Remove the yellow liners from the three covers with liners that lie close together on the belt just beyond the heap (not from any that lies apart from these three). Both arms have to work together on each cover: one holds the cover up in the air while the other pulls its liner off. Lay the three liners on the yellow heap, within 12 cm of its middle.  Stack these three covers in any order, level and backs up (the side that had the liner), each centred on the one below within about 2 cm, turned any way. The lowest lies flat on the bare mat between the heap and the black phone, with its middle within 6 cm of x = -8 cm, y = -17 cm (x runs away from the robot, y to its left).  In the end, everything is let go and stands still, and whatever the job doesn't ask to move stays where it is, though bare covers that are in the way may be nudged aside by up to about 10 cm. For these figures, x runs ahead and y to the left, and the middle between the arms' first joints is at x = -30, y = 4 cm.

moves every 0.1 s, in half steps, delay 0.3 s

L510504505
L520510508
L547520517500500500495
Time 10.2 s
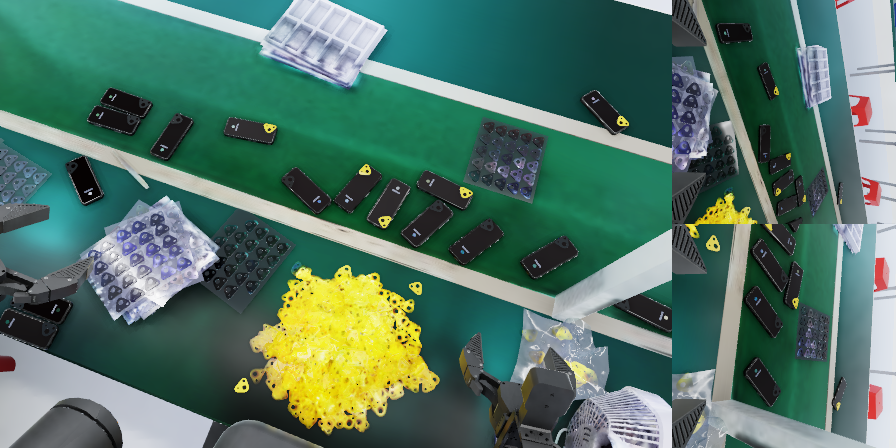C568 R572709284517559579598500479108e564687155 L406677318558557559571500430108e377682213

L567530524498498501495
L593542531498498501491
L608548538499498503493
L621550538498502501491
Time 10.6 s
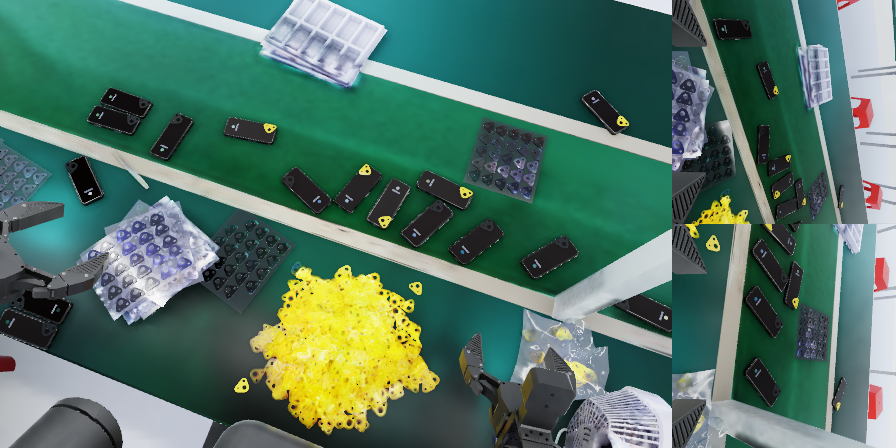C568 R572709284517559579598500479108e564687155 L413682322556558559573499431105e379685216

L625548537498502501493
L623550537498500501491
L625548538498500501493e539530569
L625550537498500501491e545530569
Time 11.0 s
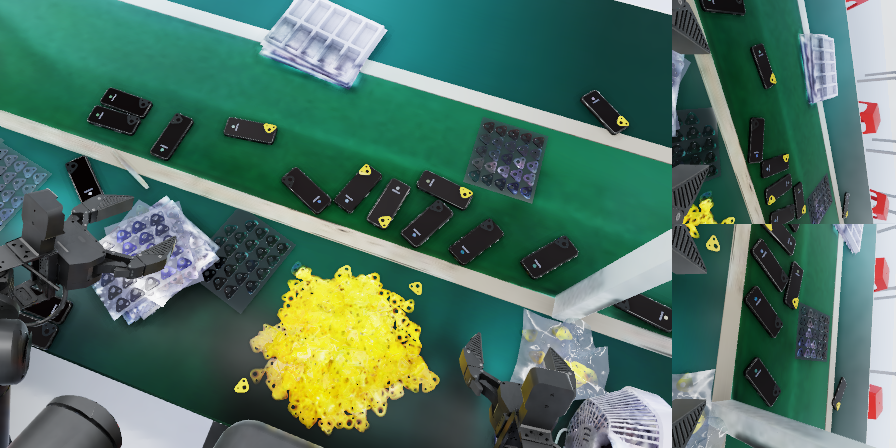C568 R572709284517559579598500479108e564687155 L435693330553560560575500434096e384692226

L619550539498502501493
L623552537497502499491
L621554538496500500493
L625552537496498500491
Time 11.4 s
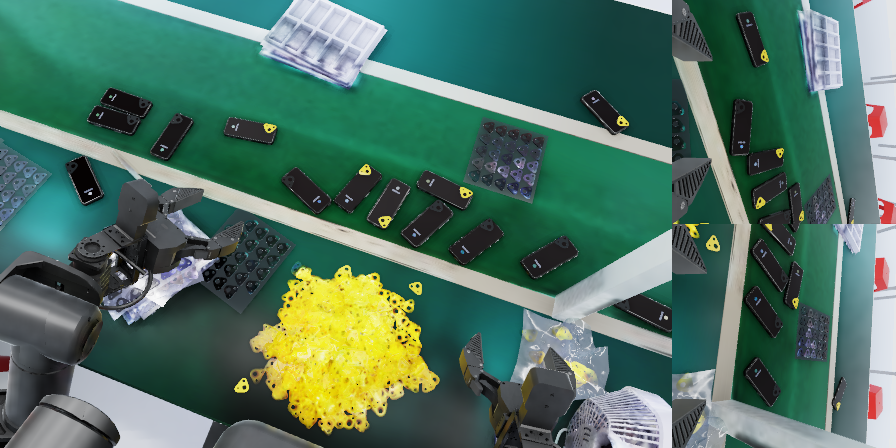C568 R572709284517559579598500479108e564687155 L458703339551561561577501436086e394698239

L624552539498498501494
L623550537498500501495e569508547
L618554537496500501500e567502548
L600546533
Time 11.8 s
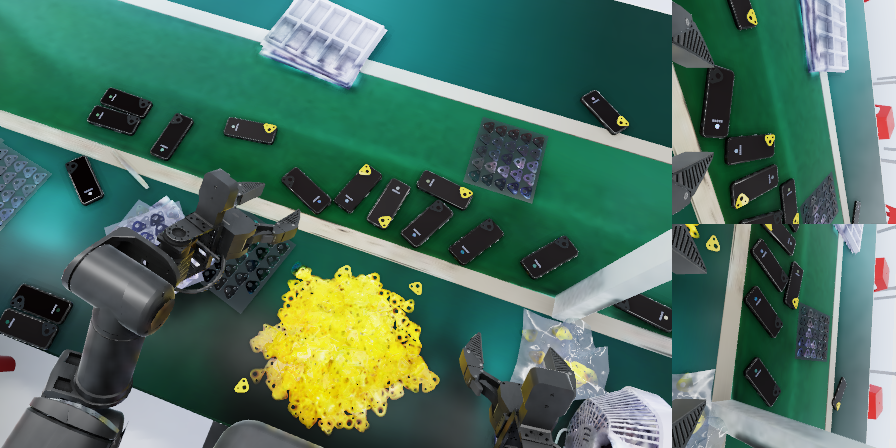C568 R572709284517559579598500479108e564687155 L482714348548562562578500438077e409703249

L584538526498500501500
L555526520
L537516512498498501500
L514506508
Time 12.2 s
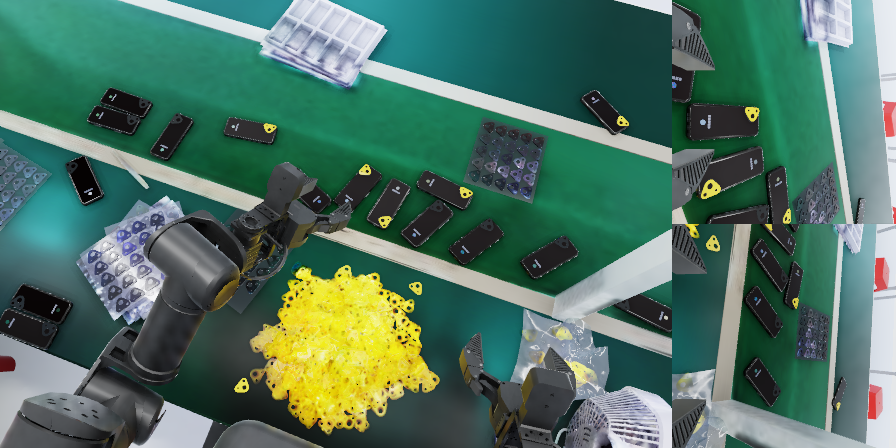C568 R572709284517559579598500479108e564687155 L502724355547564561579500439075e421704256

L507500502e490496512
Le485496510
L495500504
hold
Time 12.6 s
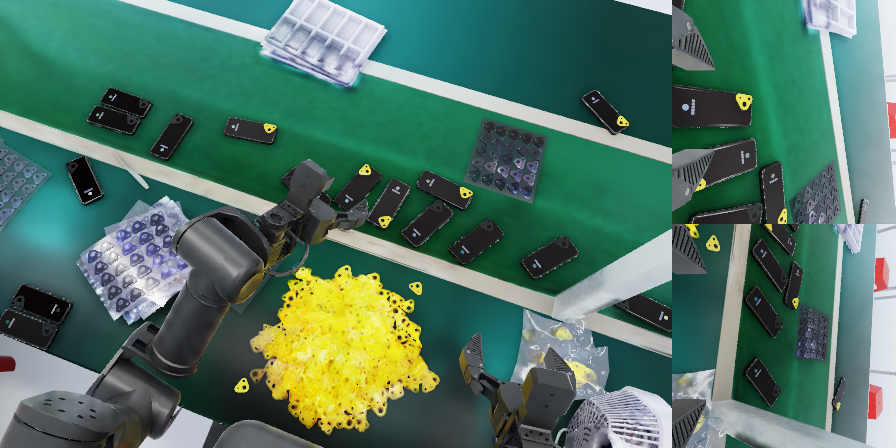C568 R572709284517559579598500479108e564687155 L507726356547564561579499439075e425704258

hold
hold
hold
hold
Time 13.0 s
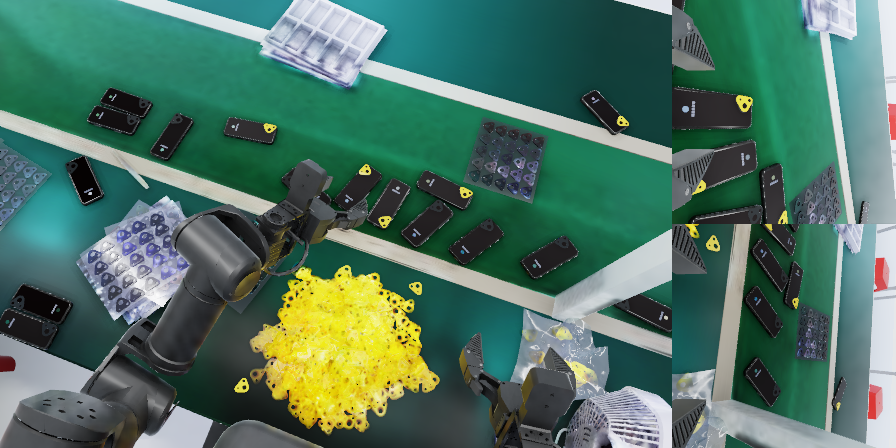C568 R572709284517559579598500479108e564687155 L506726357546564561580500440075e424703259

hold
L505510507500502500500
L507520512500504500500
L510542520500506500491
L512554526501506502491
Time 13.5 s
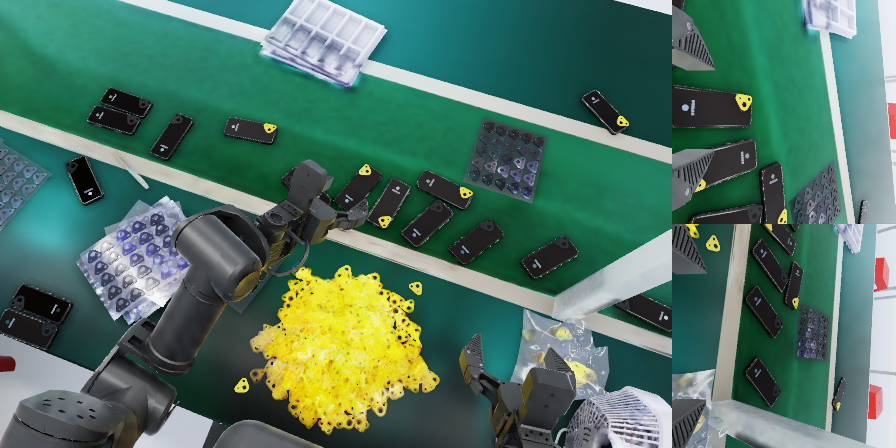C568 R572709284517559579598500479108e564687155 L507726357547564561579500439075e423703260

L503550514499504503493e481492518
L500536504e481494511
L495520504499500503460
L497510499499500503460
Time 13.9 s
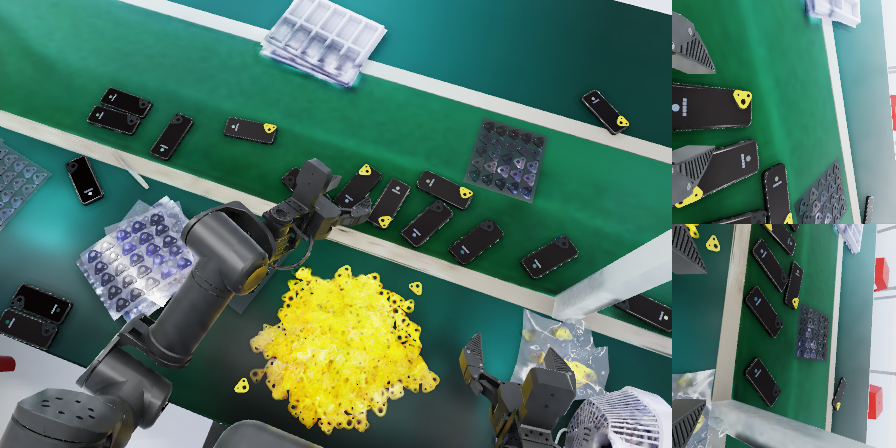C568 R572709284517559579598500479108e564687155 L510734360550564559577499436067e422702262

L496500501500500500460
L497502499500500500460
L498502501500500500460
L498502501500500500460
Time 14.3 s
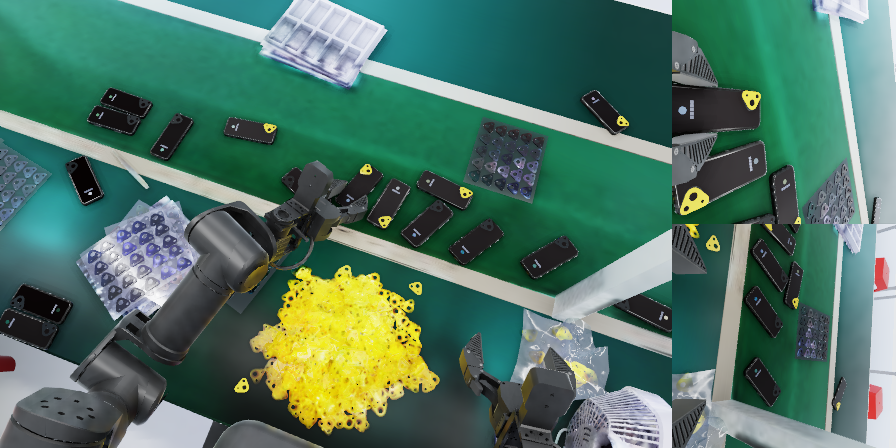C568 R572709284517559579598500479108e564687155 L509736361549564559577500436046e420701263

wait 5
L498488501
L498476501
L501438497502502499490
L502410493503506497490
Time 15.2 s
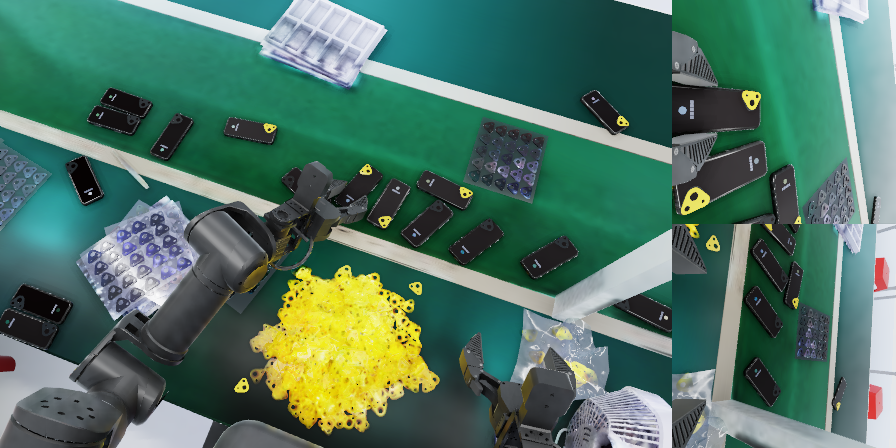C568 R572709284517559579598500479108e564687155 L509736361549565558577500436046e420701264

Re516490496 L496414467507530489490
Re519488495 L483440438508552486490
R489502500500494500500 L468476426507556491490
R477498500503488501500 L477490421507558489490
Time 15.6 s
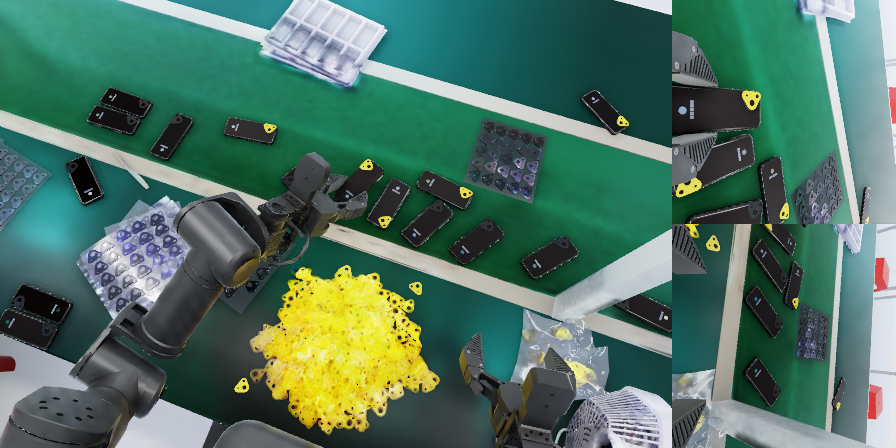C568 R572708284517559579598500479108e564686154 L510722356558561553569497428046e414698266

R451492501509474501487 L477502417507558489490
R430488501513464501487 L472508419507558489490
R404492495514452503474 L474506418505558490490
R388490497514444503479e564424476 L473506423505558490490
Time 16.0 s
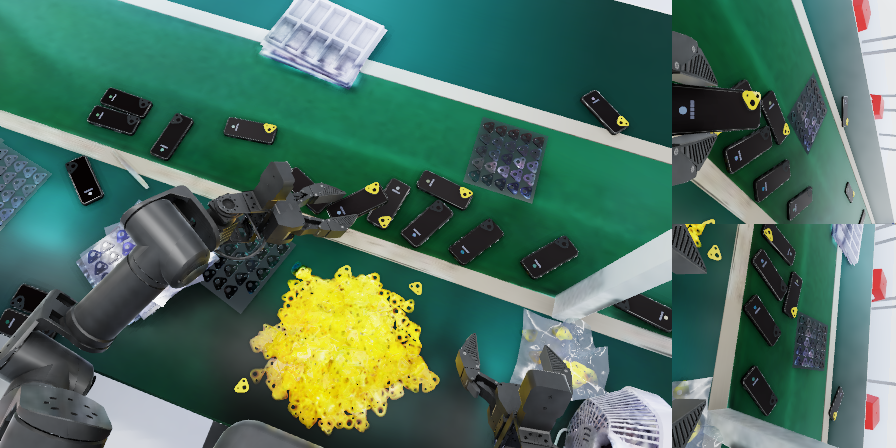C568 R567707285509556583599501489107e569681151 L505717340581552526532498405046e392690267

R387494495514442503472e570438499 L475502422506558487490
R386490498516442503481 L475502426506556487490
R386490498518442502473 L476500426506556487490
R387486502518442504481 L480498429506556487490
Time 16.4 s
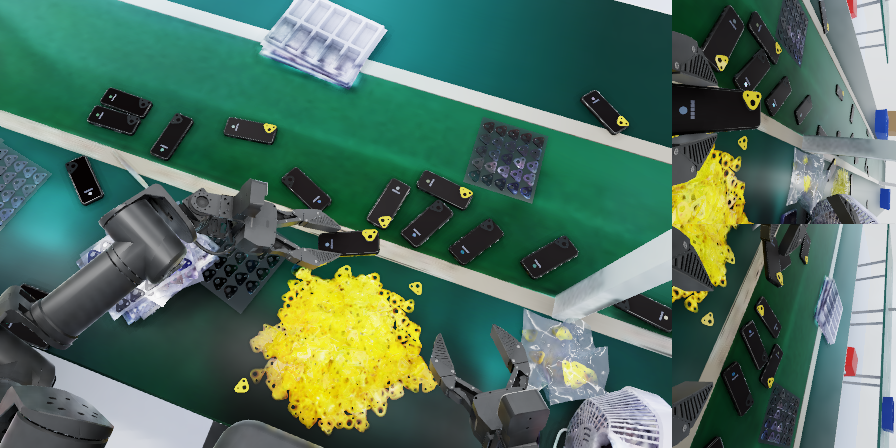C568 R545703286474545586596502528078e578670147 L499717322589544489487501401046e385684269

R390488507518444504474 L485498437507548489490
R390488515518446504482 L489496448505540490490e540520515
R409506532511466502486 L493496464504528492490e531516510
R432520547507486502493 L499496481502516495490
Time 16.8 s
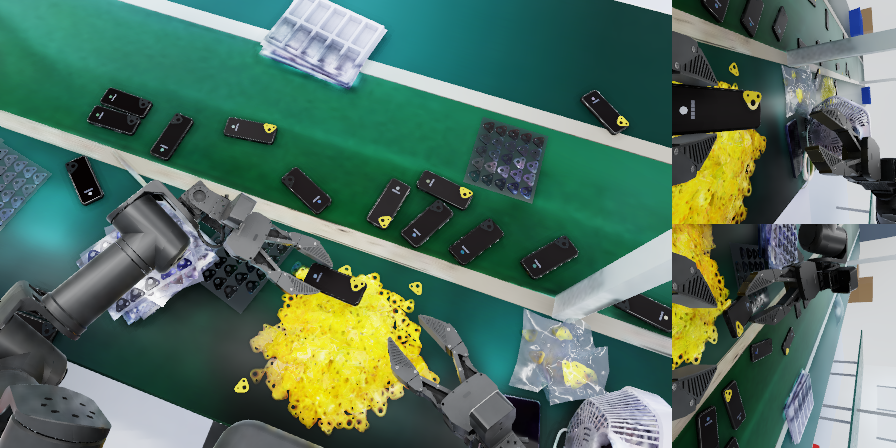C568 R521701285439533572576497565049e586670155 L494717306581538455449508414046e389685272

R452516537503494503500 L500498494501508497490
R471512526 L504498499
R490504512 L504498499
R497500503 L504498499
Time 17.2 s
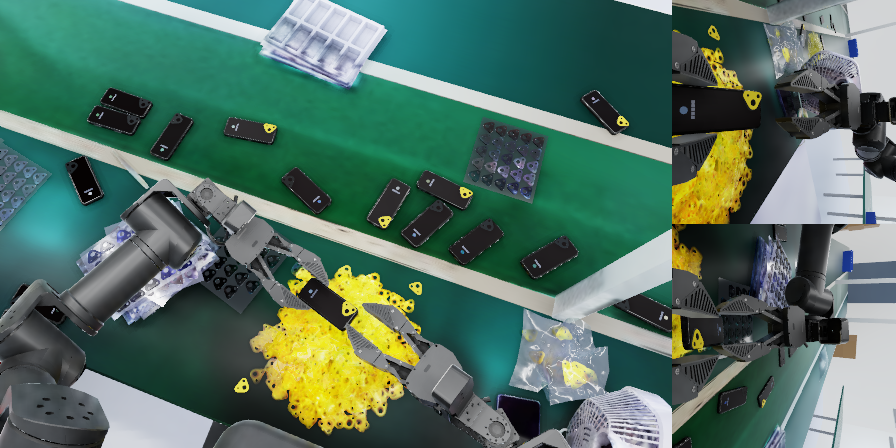C568 R506704292428529562564494577036e587679168 L492716301575536444437511423046e393687273

L504498499
L504498499
hold
hold
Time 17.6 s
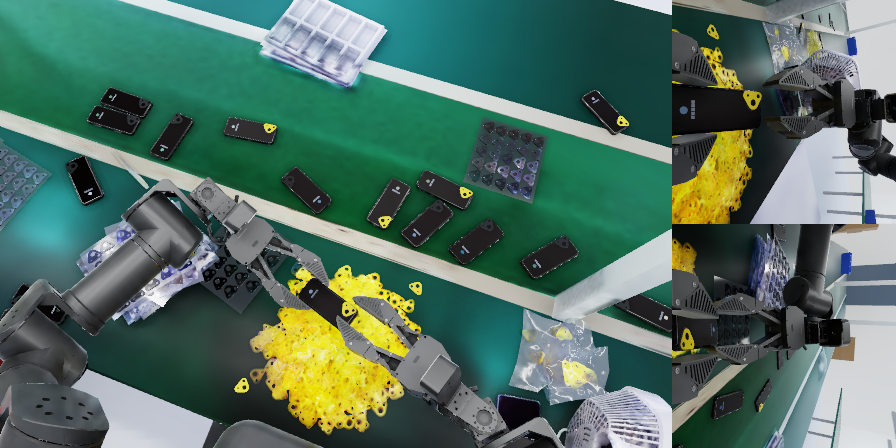C568 R504705293427529562564494577036e585682171 L492716301575535444437511423046e394687273

hold
hold
hold
hold
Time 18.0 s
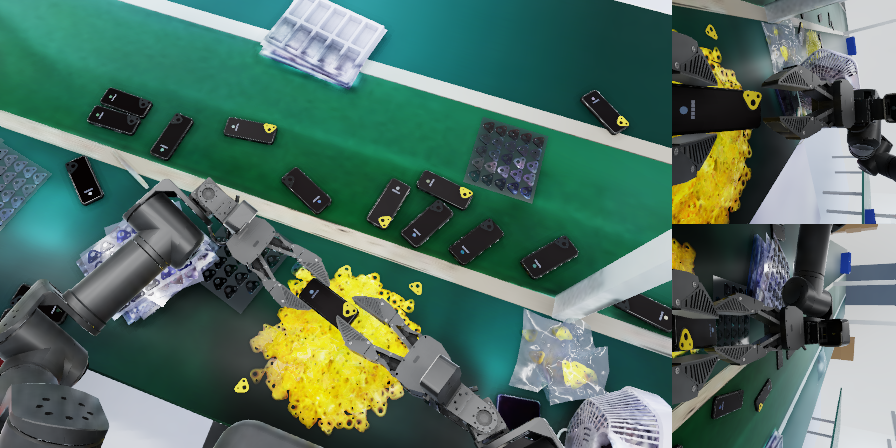C568 R504705293427529562564494577036e585682171 L493716301575535444437512423046e394687273

R498514507499500498500
R496526512
R497524510
R500518504499500498500
R503512501
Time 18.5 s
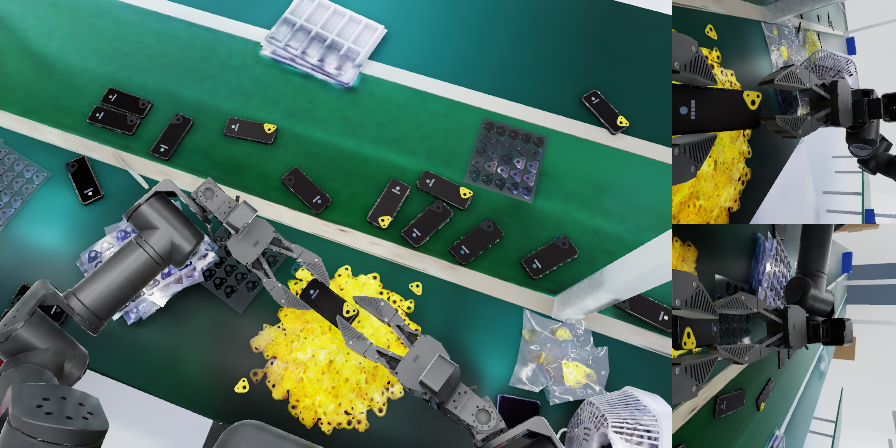C568 R504707295428530562564494577036e585683172 L493716301575535444437512423046e394687273

R502508499
R502508499
R502506499
R502506499
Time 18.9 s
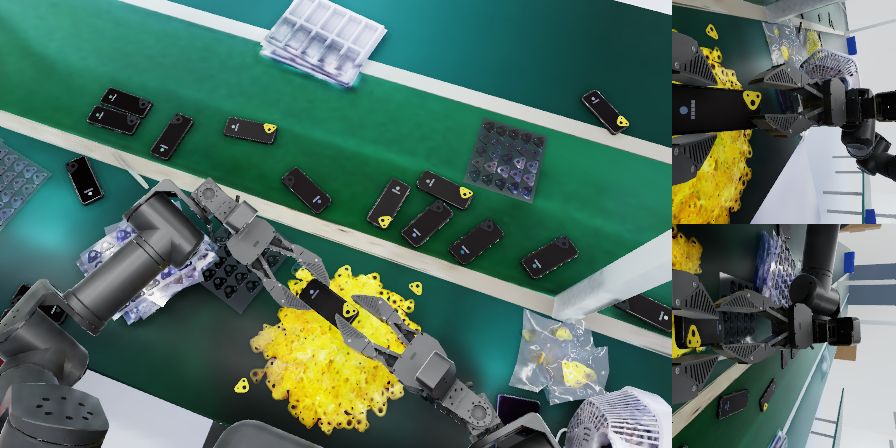C568 R504709295428530562564493577036e584684173 L493716301575535444437512423046e394687273

R502506499
R502506499
R502504499
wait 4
R500502500500500500494
R500502500500500500494
R501502502500500500488
R501500502500500500488
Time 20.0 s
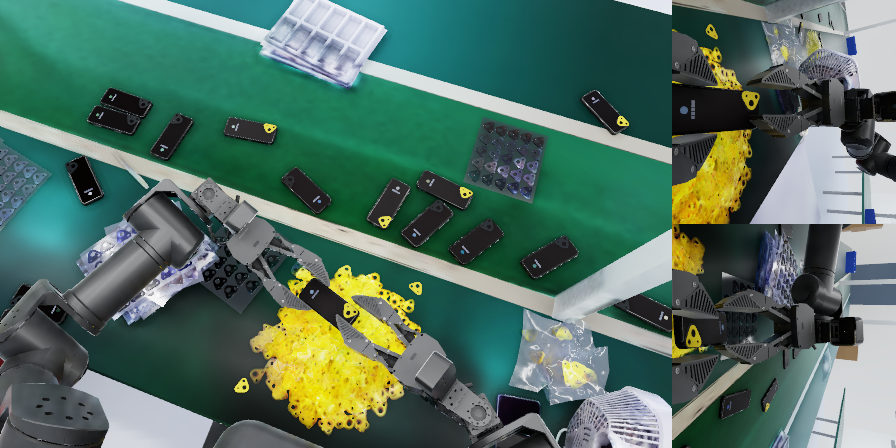C568 R504709295428530562564494577035e584684173 L493716301575535444437512423046e394687273

R503500501500500500488
R501498502500500500488
R498496501500500500488
R498498501500500500489
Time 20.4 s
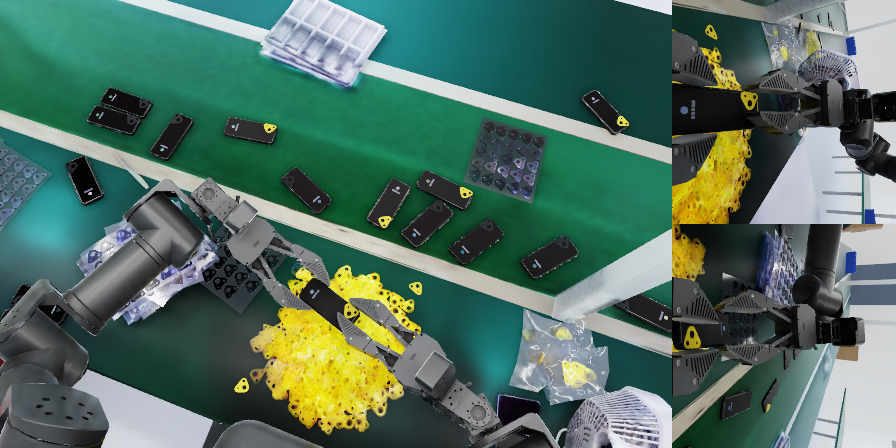C568 R504710295428531562564494577022e584684173 L493716301575535444437512423046e394687273

R498496501500500500494
R500496500500500500494
R500498500501500502494
R500498500501500502504
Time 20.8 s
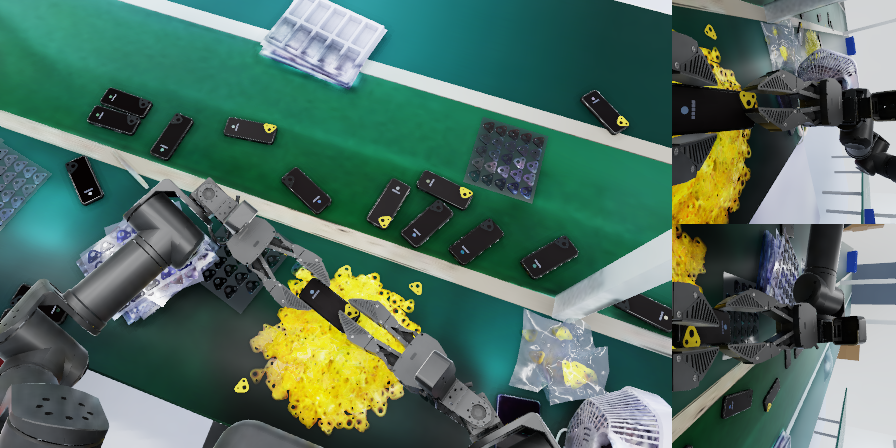C568 R504710295428531562564494577020e584684173 L493716301575535444437512423046e394687273

hold
hold
hold
R500488496
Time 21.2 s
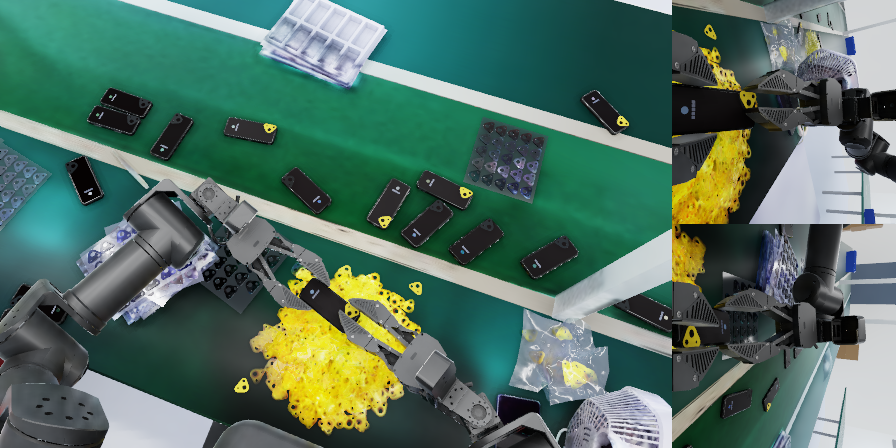C568 R504710295428530562564494577020e584684173 L493716301575535444437512423046e394687273

R504478492
R523474476499502496500
R544478462493504494500
R545534479481508488500 L499500503499498503490
R542588504472514483500 L497500503500494504490e480484503
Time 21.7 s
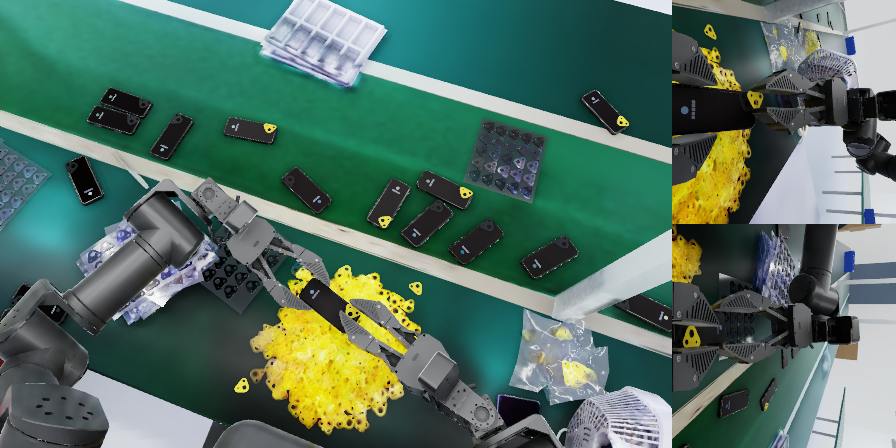C568 R506707293429531563565494576020e586682171 L493716301575535444437512423046e394687274

R526592512478512487500 L490500508501488508490e463476497
R509576514486506492500 L484502508500484511490
R503556507494502496500 L483500511499478513490
R500534504 L478502515500474517490
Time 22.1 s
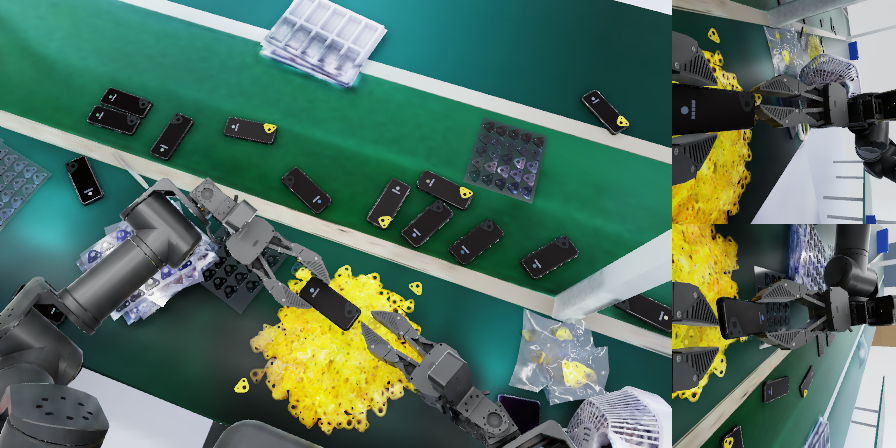C568 R515719291437547562570499571020e588679170 L492716302577538448441510420046e390685273

R496516501500500500516 L478500510501476515490
R496506500498500501516 L483498506499480513490
R501488497500500500513 L488500502499488509490
R504476494501500502506 L492500501500492506490
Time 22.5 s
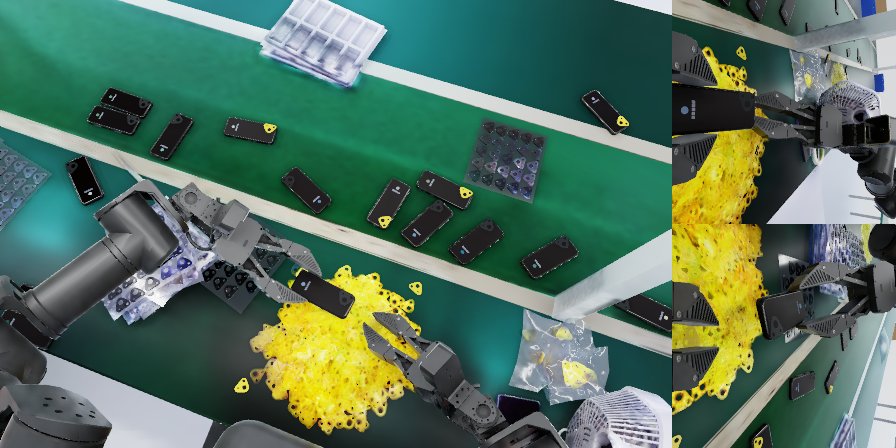C568 R515728292439550561571500571023e587681172 L489716306581546462455505411046e381679271

R517452489 L505502492
R525434482 L515500484
R561424492500508496500 L535500463
R591428498498516494500 L552502446499498503490
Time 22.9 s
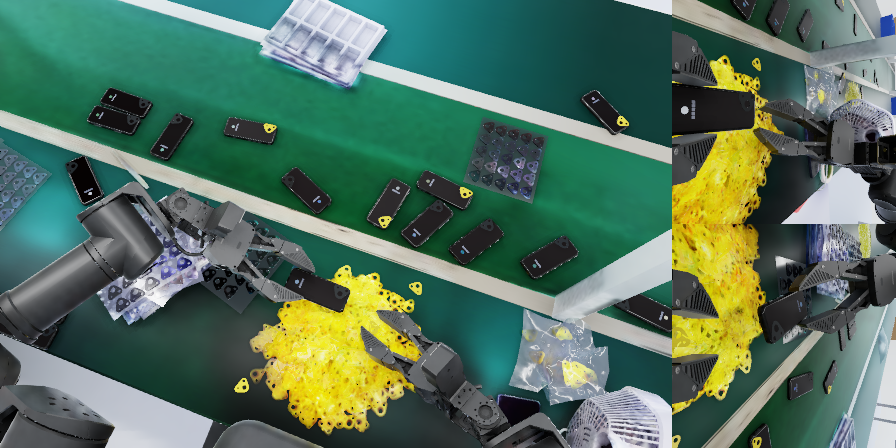C568 R517723291438550561571502570036e589678170 L487717306581550468462502408046e377675269

R612436507498520494500 L574502425499496503490
R618442512496522495500 L587502412499496503490e528544479
R621446515495522493500 L593500401499498503490e541554478
R619442515497522493500 L594496403498496501490
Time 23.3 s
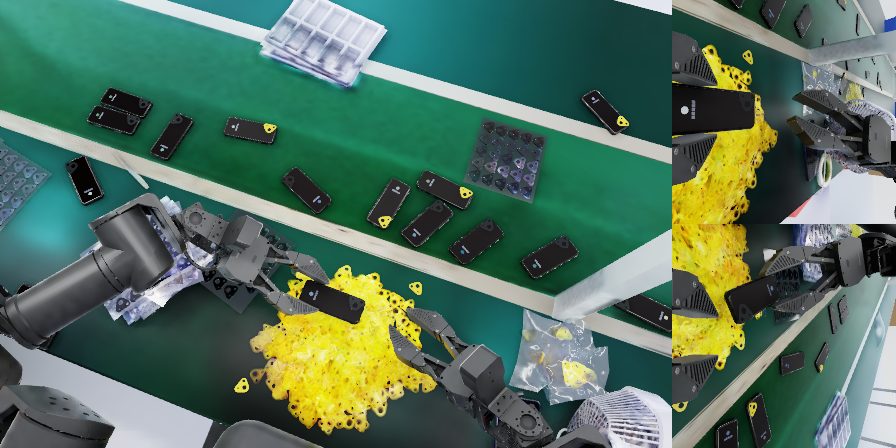C568 R532708290445552565577502564036e594670166 L498717298581551471465502406046e379678267

R601448513498518494500 L595496405499496503490
R586456513499516496500 L595496405499496503490
R559470508499510498500 L596494402501498502490
R537478508501506497500 L594496403499498503490
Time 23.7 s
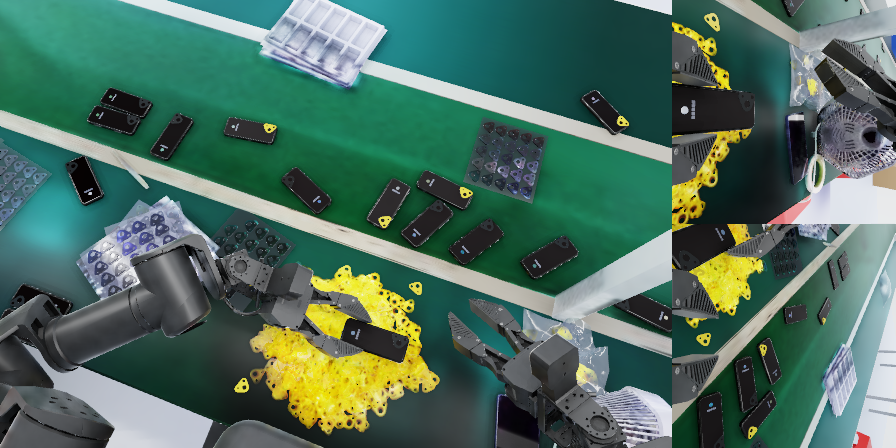C568 R555698292457557570586501551036e595666163 L517718280580554474469501405046e388688264

R516490503 L593508405498498501490e590550473
R505496502 L588522409499498503490e587544465
L563546427
L544558452
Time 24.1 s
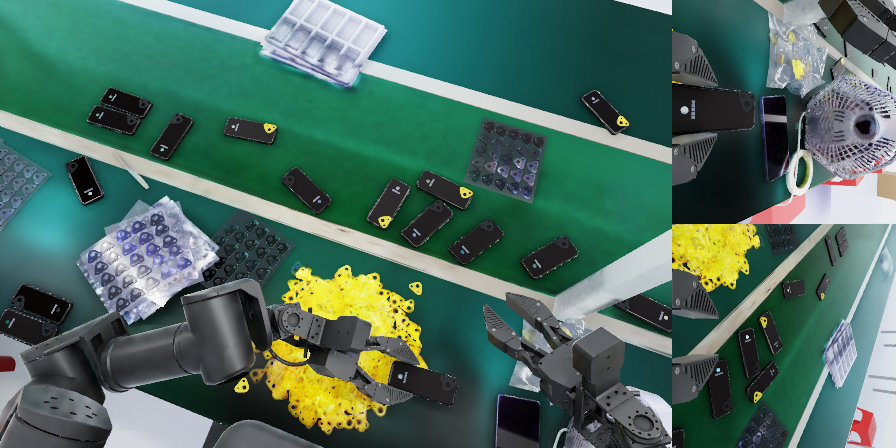C568 R564694293462558572588500547036e596665163 L536718263581555478473501404046e403698262

L523554476
L514536480
L505516492
L500506496
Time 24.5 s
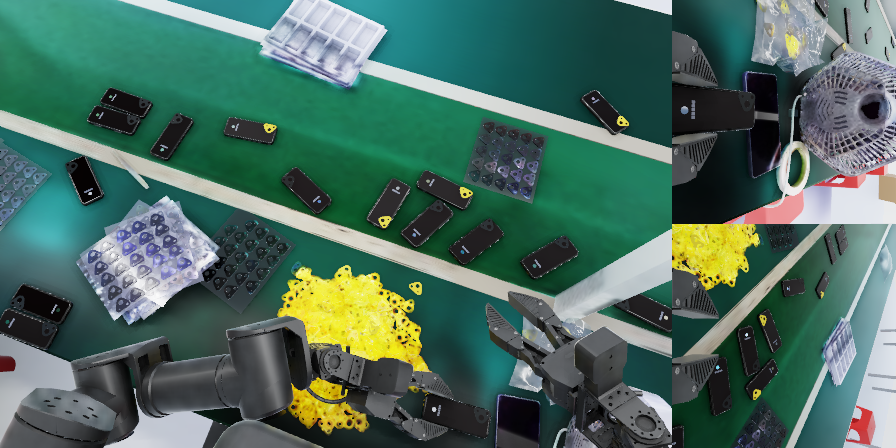C568 R564694293462558572588500547036e596664163 L547728252580556477473500404046e413702257

hold
hold
L496514500
L492526501
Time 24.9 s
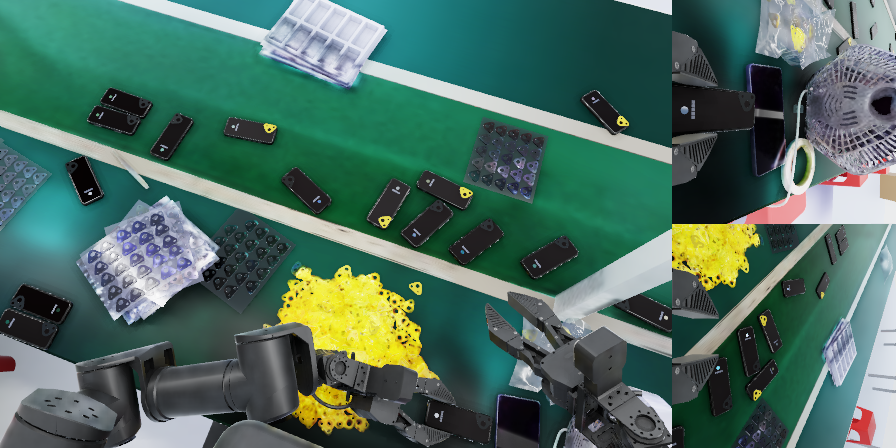C568 R564694293462558572588500547036e596664163 L547730252580556477473500404046e413703256

L490534502
L492532501
L496520500500500500518
L496510500501500502518
L497504499501500502516
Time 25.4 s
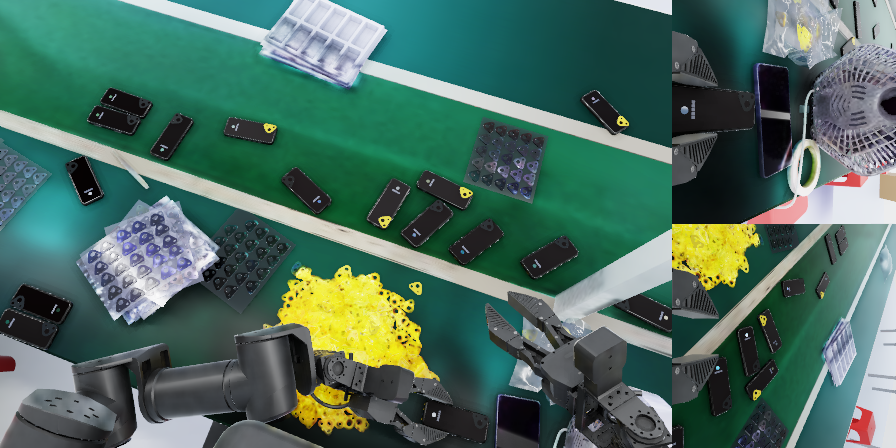C568 R564694294462558572588500547036e596664163 L547734252580555477473500404046e412703255

L498502501500500500507
hold
hold
hold
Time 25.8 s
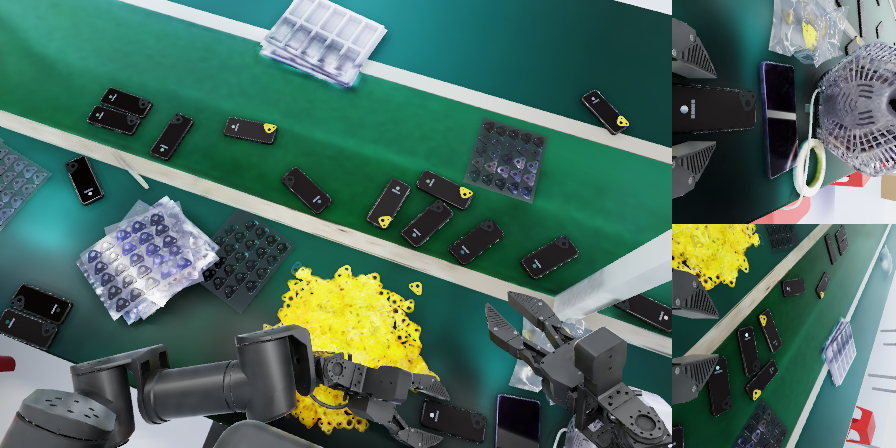C568 R564694294462558572588500547036e596664163 L547735252580555477473500404062e412703255

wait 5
L497488499
L496476500
L493444505500498500500
L487422511
L477418551500484500500
